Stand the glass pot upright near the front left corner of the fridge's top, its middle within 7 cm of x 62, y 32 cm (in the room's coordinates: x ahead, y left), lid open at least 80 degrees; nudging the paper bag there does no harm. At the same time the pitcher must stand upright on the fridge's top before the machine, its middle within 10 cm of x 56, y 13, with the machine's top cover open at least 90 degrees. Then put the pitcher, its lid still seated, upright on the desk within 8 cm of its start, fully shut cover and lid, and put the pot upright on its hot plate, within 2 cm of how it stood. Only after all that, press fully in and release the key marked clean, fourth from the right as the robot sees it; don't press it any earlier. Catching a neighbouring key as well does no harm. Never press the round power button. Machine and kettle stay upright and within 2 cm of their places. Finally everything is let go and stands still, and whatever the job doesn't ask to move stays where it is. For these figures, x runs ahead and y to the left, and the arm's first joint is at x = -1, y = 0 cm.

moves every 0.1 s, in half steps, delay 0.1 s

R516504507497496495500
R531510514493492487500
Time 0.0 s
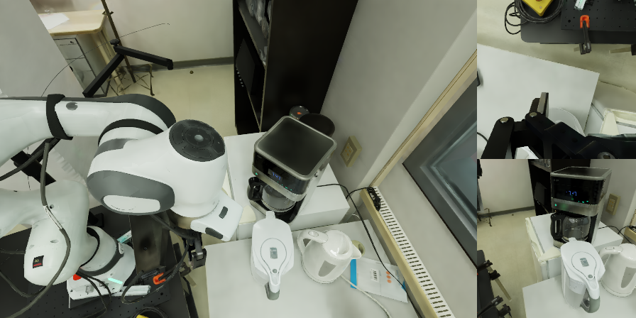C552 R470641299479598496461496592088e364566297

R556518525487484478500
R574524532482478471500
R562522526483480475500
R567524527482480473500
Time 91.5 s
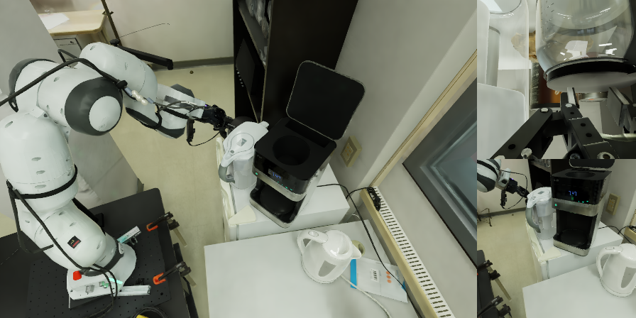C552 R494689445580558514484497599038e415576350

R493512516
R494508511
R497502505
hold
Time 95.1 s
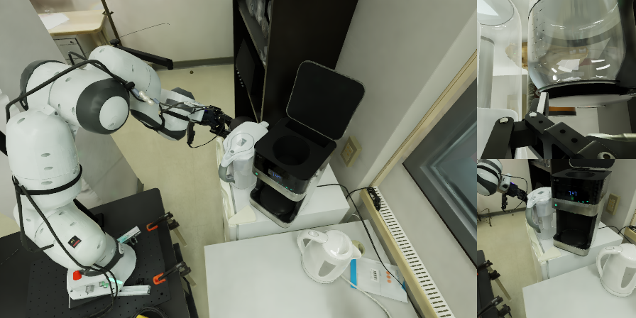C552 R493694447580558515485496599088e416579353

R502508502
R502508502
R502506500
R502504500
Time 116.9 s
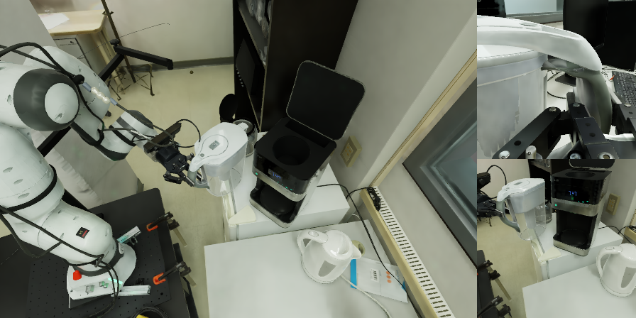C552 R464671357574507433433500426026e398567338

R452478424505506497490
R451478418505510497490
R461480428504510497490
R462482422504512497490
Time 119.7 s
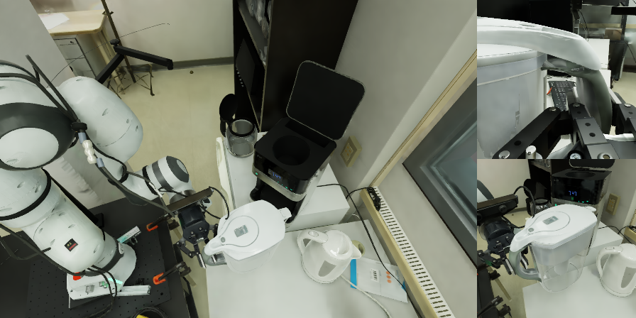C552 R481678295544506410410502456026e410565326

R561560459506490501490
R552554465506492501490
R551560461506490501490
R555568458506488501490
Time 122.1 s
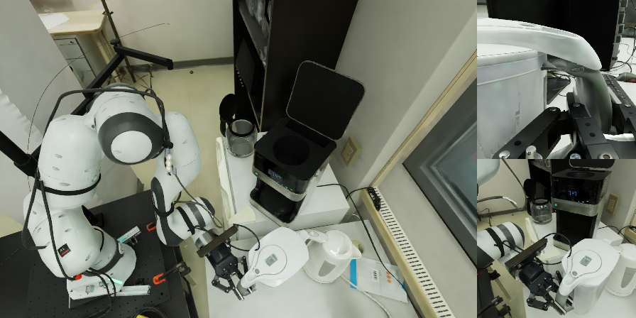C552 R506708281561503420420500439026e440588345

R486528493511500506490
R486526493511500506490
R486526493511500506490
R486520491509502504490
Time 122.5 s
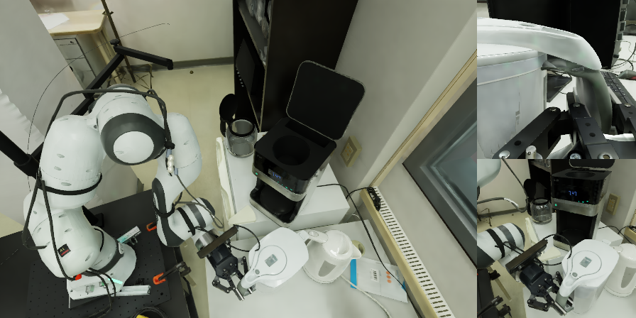C552 R506710281561505421421501439026e441589345

R486512493505502503490
R489504496
R492500502
R496498503
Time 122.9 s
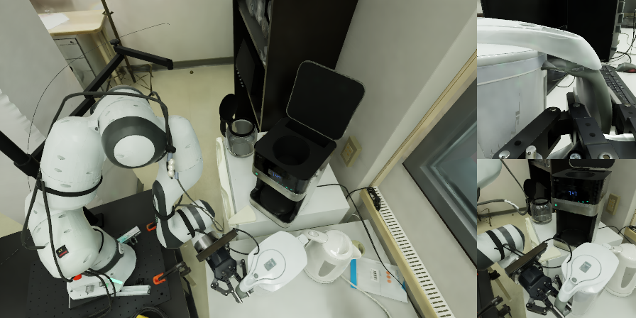C552 R505712280560507420420501440026e442589344

R498496502
R500494502
R500494502
R500494502
R500494502
R500494500
R500496500
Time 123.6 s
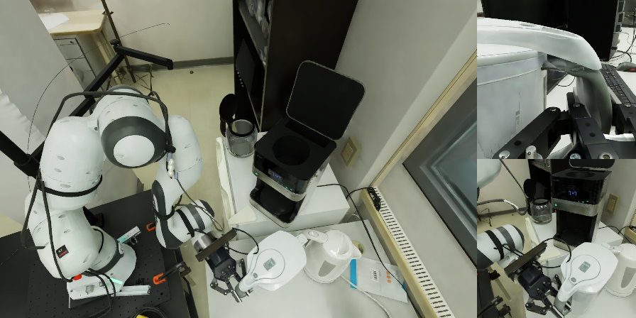C552 R505712280560508421420501440026e442589344

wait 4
R500504500
R502510500
R502520498496500501490
R504530497494500499490
R504532497494500499490
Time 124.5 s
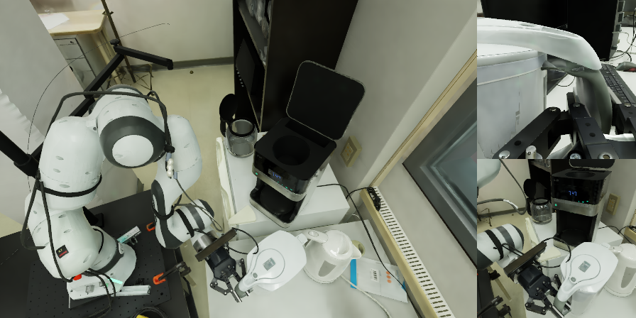C552 R504712280560508420420501440026e442589344

R506538499494500499490
R506538501493500497490
R507538503495500497490
R506538501495500495490
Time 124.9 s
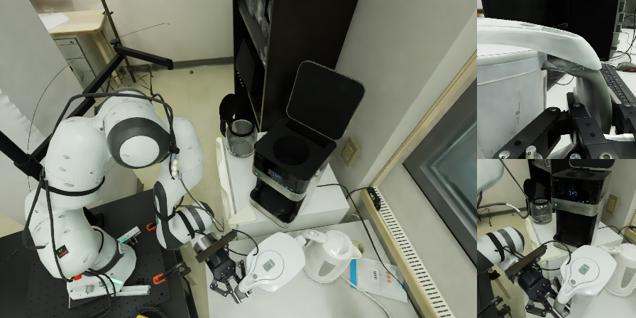C552 R505715280561507421421499439026e444592346

R504536501495502495490
R504532499497502495490
R502530500497502495490
R500528498497504495490
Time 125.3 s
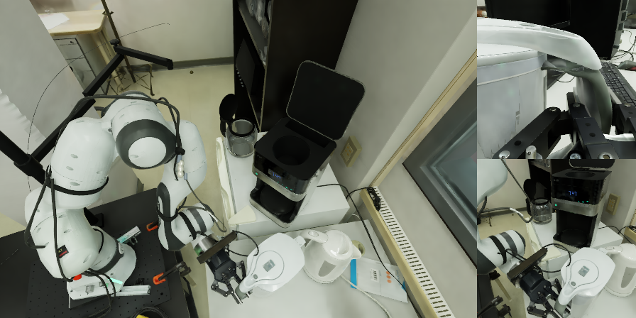C552 R505718280561507421421499438026e445595347

R500524498497504495490
R500520498497504496490
R498518498497504496490
R497516496497504496490
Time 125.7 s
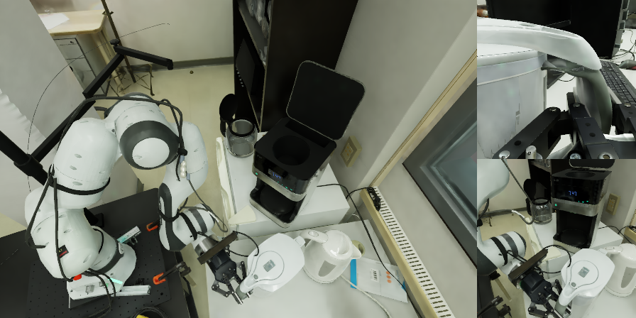C552 R505719280561507421421498438026e446596348

R497516496497504496490
R497516496497504496490
R498514498
R500512500
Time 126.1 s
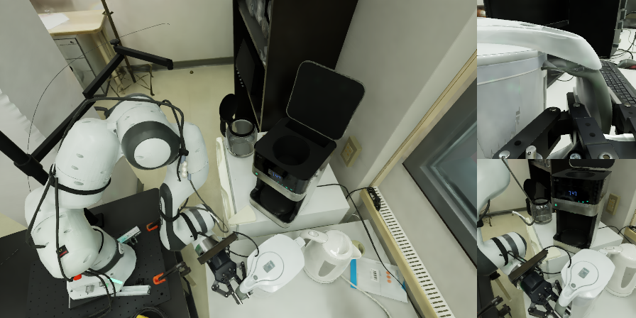C552 R505720279560506420420499440026e446597349

R500508502
R500506502
R500506502
R501506504
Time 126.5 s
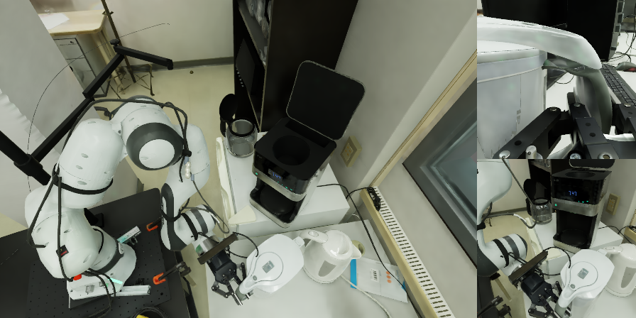C552 R505720279560504420420499440025e447599349

R501506504
R501506504
R501506504
R501506504
R501506504
R501506504
R501506504502500502514
R501506504502500502513
R501506504502500502513
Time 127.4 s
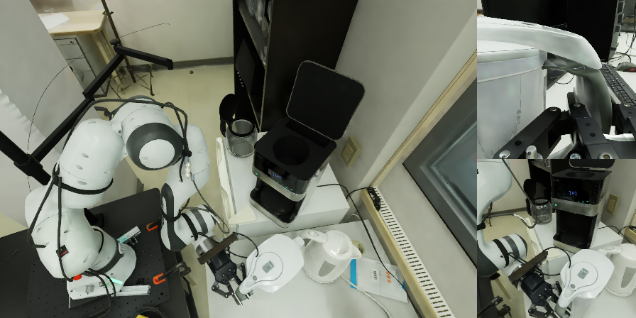C552 R505720279560504420420499440029e447599349

hold
R496498493
R496496493
R496496493
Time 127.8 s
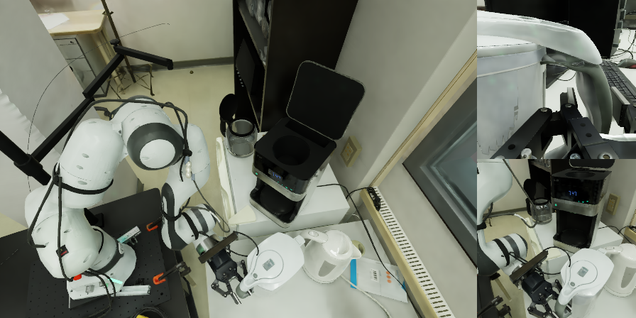C552 R506721281560505420420500440038e447599350

R496496493
R496496493
R496496493
R496496493
R492498500500498502500
R489500506502496502500
R480500522505494503500
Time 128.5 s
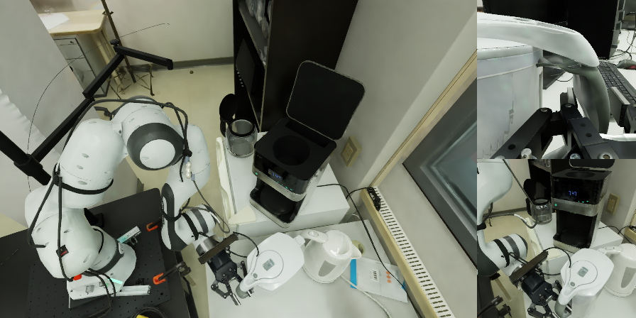C552 R505721280560505420420499440038e447599350

R473498538509490504500
R459490561511490504500
R448478578513492502500
R442444587518494500500
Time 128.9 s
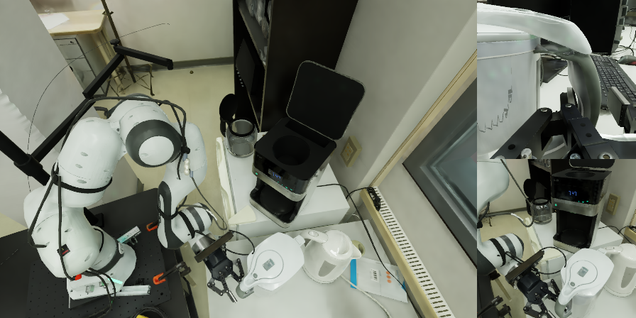C552 R501722285563509423422499437038e443596351

R440414589524494499500
R456380584529498504500
R469358578533500510500
R491342569533506520500
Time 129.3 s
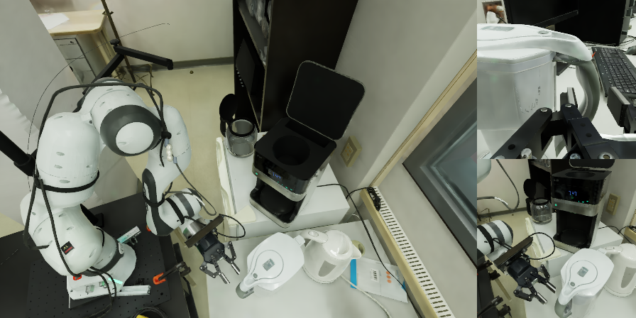C552 R496712298565516426424506435038e431583345

R508334562532508526500
R520330557530508529500
R523334555531508531500
R525340554531504531500
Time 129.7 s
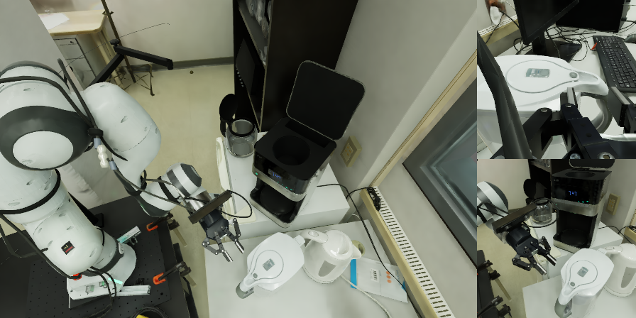C552 R500690308558534426420506440038e412566323

R532348557533502530500
R539352562534498528500
R543358563534496526500
R548362566536492525500
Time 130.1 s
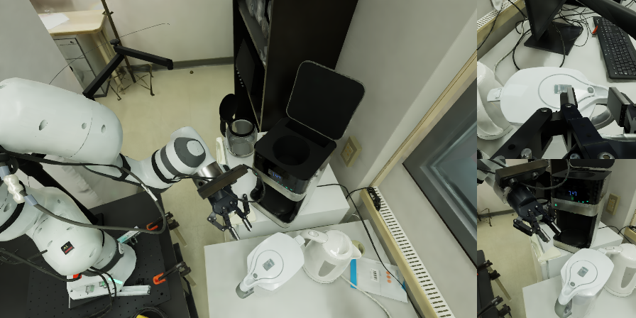C552 R506669318551553433418505442038e396561306

R551366569536490525500
R554370575537488523500
R555372581539486523500
R557374589541484520500
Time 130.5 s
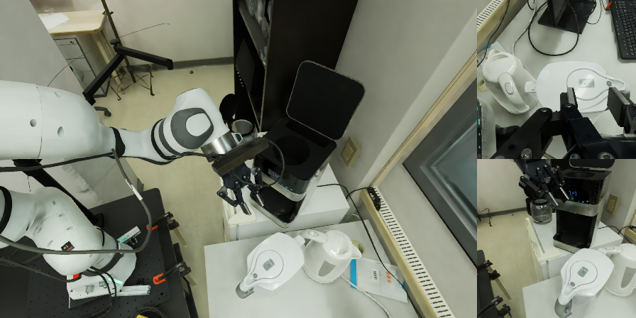C552 R512652328547569445419508441038e391561299

R559376590541482520500
R562380594542480518500
R564384597542478516500
R568390605541476512500
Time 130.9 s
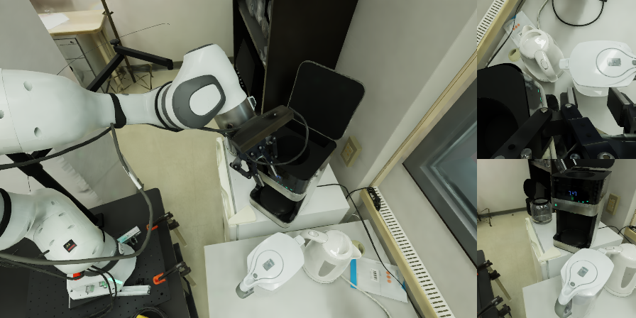C552 R520633340544584467423516438038e392562297

R571398610539476511500
R575406618538476507500
R578410623538476505500
R574424614533476502500
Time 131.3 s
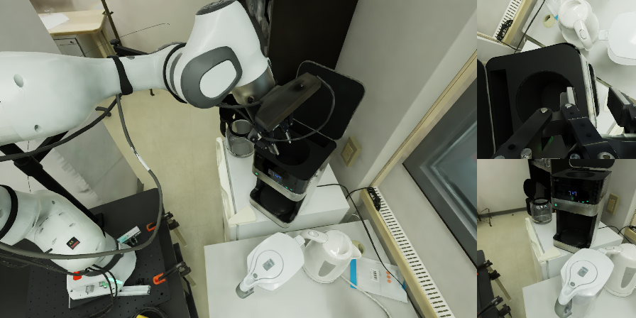C552 R530616357542591496429530436038e397562300

R568436605528478498500
R562446596524480497500
R546462574516484497500
R544466575516482497500
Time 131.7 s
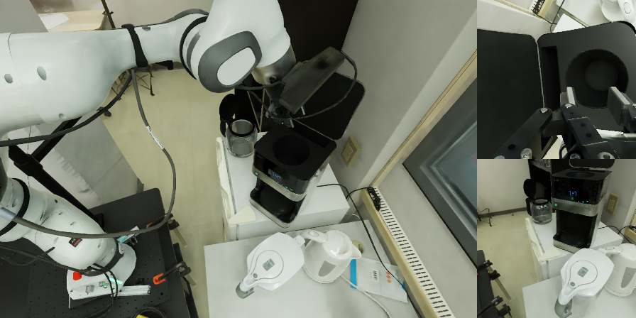C552 R538607370543589514434541437038e403562307

R543464581519482494500
R546460589523480493500
R539468574517482494500
R540468576517482494500
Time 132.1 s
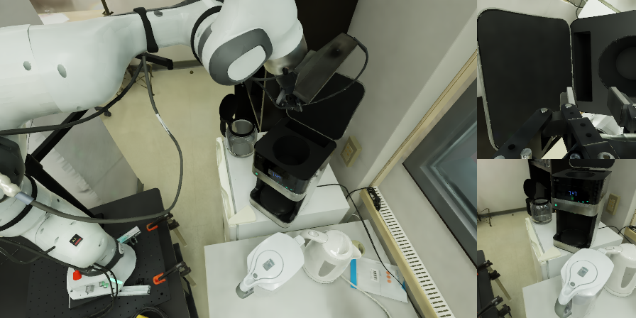C552 R544602380543586528439550438038e407562312

R542468579517482493500
R543468583519482492500
R540472578517484493500
R530482557509488494500
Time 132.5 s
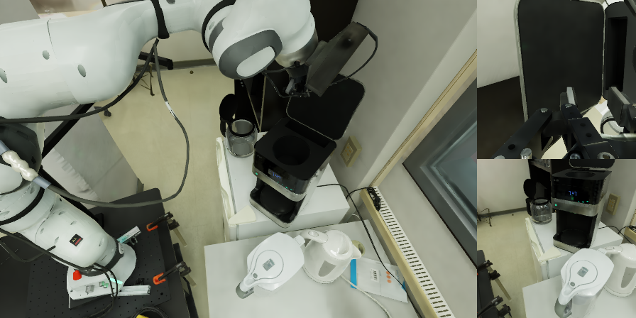C552 R548597389543581540445559441038e410563318

R526484550507488495500
R523486544505488495500
R523486542507488495500
R522488538505490495500
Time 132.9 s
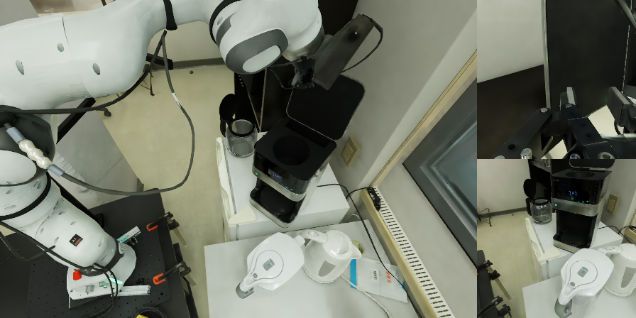C552 R551594394543578545447563443038e413565321

R519492535505490495500
R517494533503490495500
R515494534504490497500
R515494534504492497500
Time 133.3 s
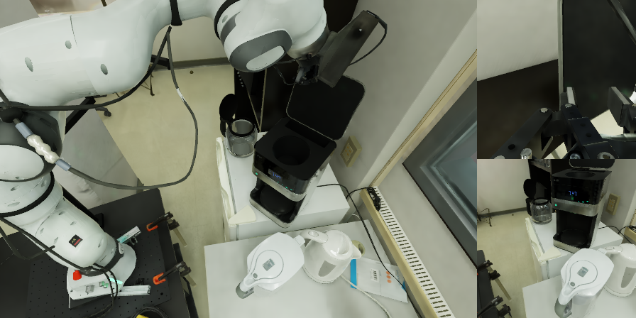C552 R553593397544576549449565444038e414565323

R513496532504492497500
R508498529502492498500
R505500525500492498500
R502502522500492498500
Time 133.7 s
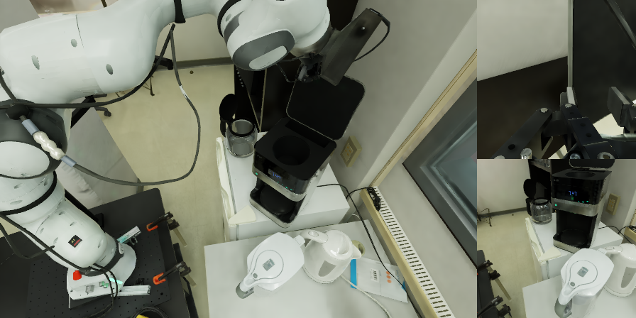C552 R554592398544575550450567445038e415566325

R502502520500492498500
R502504520498492498500
R502504520498492498500
R500504518498494500500
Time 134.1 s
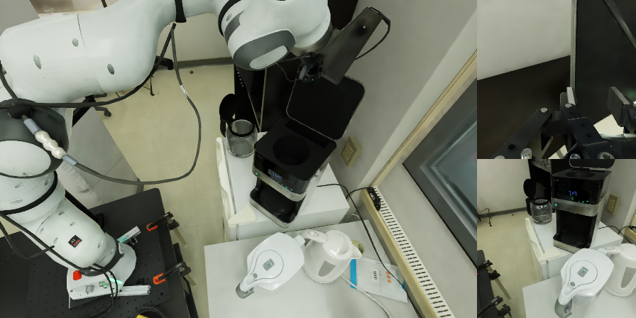C552 R555592399544574551451567444038e416566325

R498504513
R497502505
R496500499
R495498497
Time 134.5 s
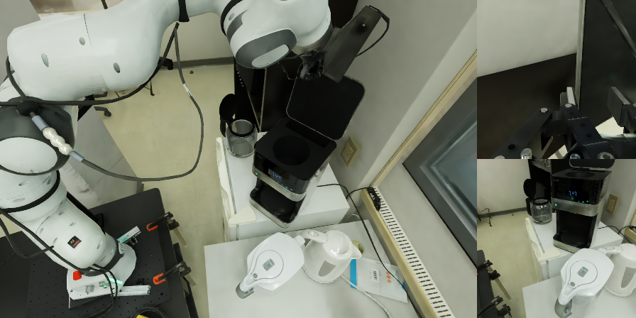C552 R555592401543574551452567443038e417567327

R495498497
R496500499
R496502501
hold
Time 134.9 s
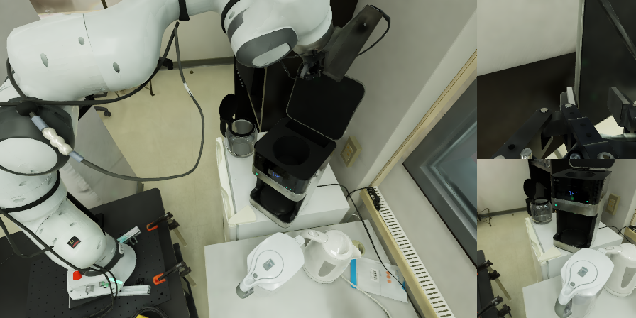C552 R555592401543575551452566443038e417567327

hold
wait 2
R498500498500500500540
R498500498500500500540
R498500498500500500540
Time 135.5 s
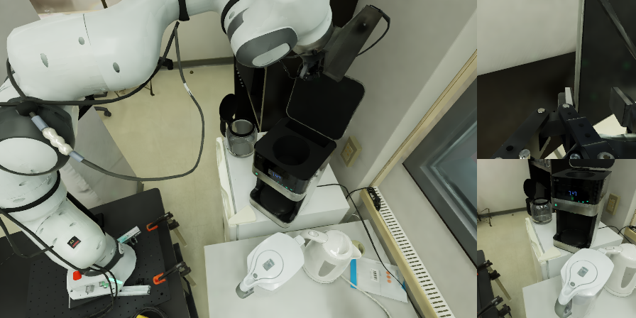C552 R555592401542575551452566443052e417567327

R498500498500500500536
R498500498500500500526
R498500498500500500517
R498500498500500500507
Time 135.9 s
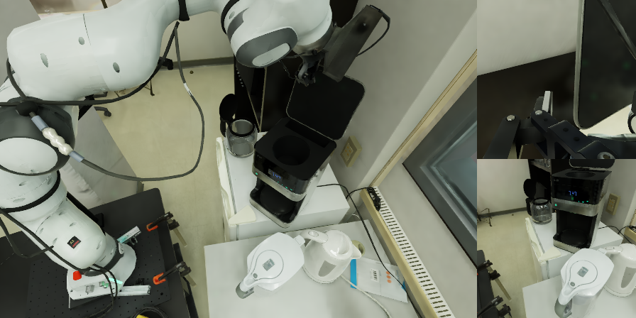C552 R555592401542575551452566443088e417567327

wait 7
R501512506
R507524513
R515542524
R520550531
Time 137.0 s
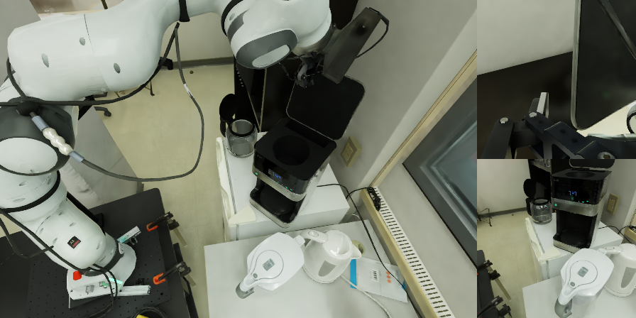C552 R555594401542575551451566442088e417567327

R529548533
R533546530501504494500
R531538524503504493500
R529532521503504493500
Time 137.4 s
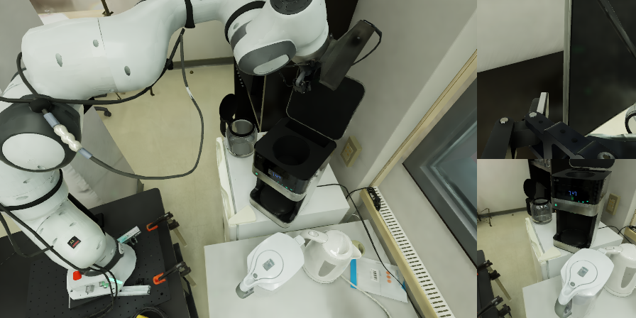C552 R556602405541576551451565442088e418568329

R526526517503502493500
R523520514503502493500
R520518510503502493500
R518518507503502495500
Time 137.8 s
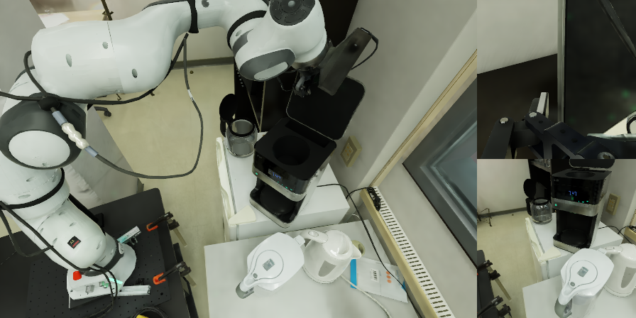C552 R556605406541576551451565442088e419569330

R517518505
R517516503501502496500
R517512505501502494500
R517506505503502493500
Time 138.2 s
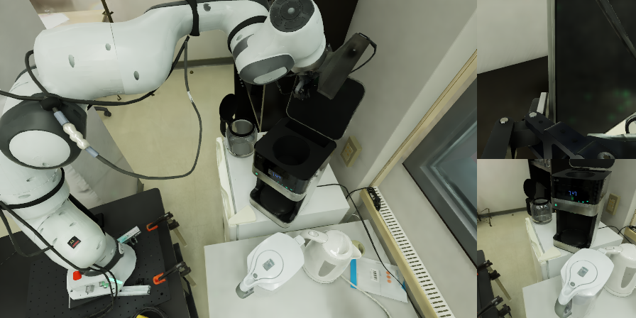C552 R556608406540576551451565442088e419569330

R518502507503502493500
R516500507503502493500
R516500507503502495500
R515500505503502495500
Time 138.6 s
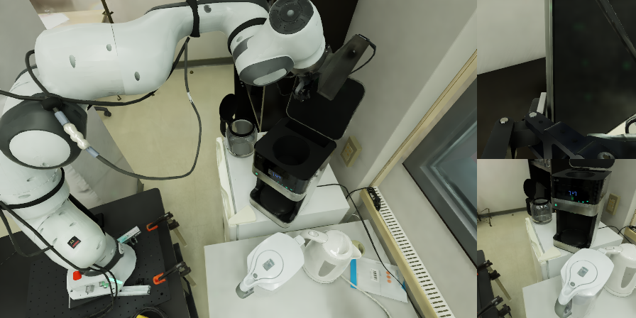C552 R557608406541576551451565442088e419569330

R513502504
R511502502
R509502502
R506502501
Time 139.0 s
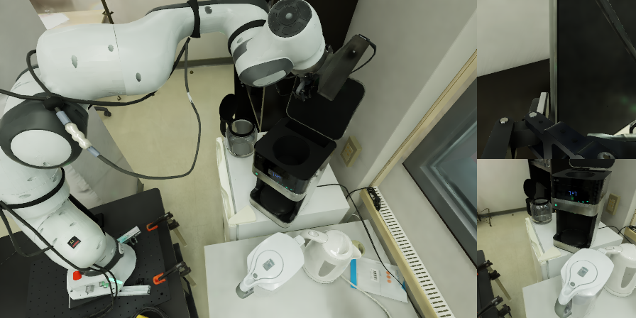C552 R558608407543574551452567443088e419569331

R504500499
R504498499
R502496500
R502496502
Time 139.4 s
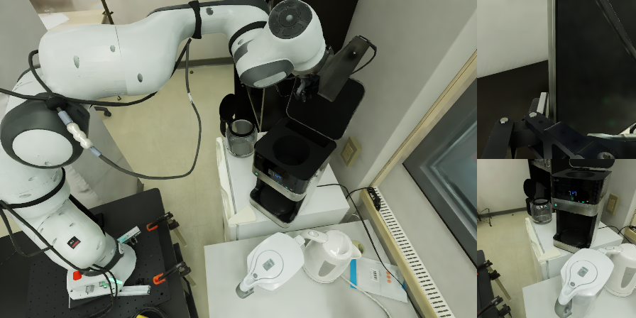C552 R558609406543574551452567444088e419569331

R500496502
R500496502
hold
hold
hold
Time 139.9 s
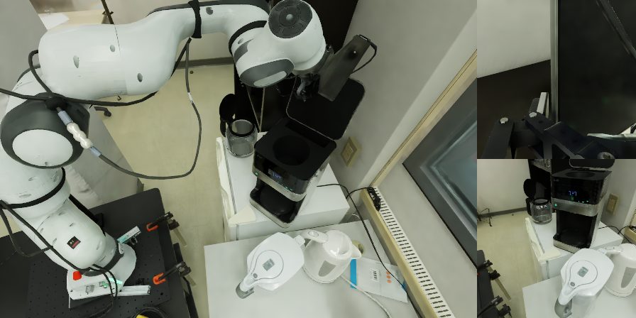C552 R558608407543574551452567444088e419569331

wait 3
R495502493
R487502484
R476502470
R463502456
R445504440502500500500
R432506428504502497500
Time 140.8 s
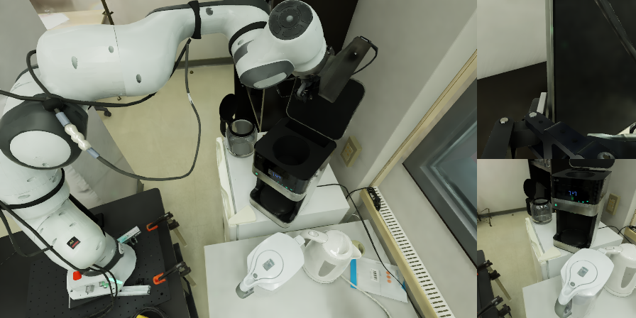C552 R558608405543574551451567444088e418568329

R416512419505502497500
R404518417508500498500
R396520417514500497500
R396520417517500494500
